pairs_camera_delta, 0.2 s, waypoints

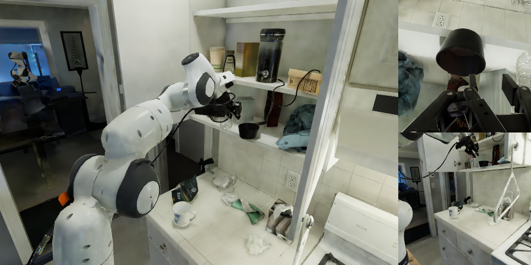R 150 -70 986, 53 51 68, -74 -13 66, 38. Camera 895, 0 -92 -39

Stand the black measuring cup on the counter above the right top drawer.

position x=-3 y=-2 z=+13 rotation rx=-1.0 ry=-2.0 rz=+0.6 grip=+1
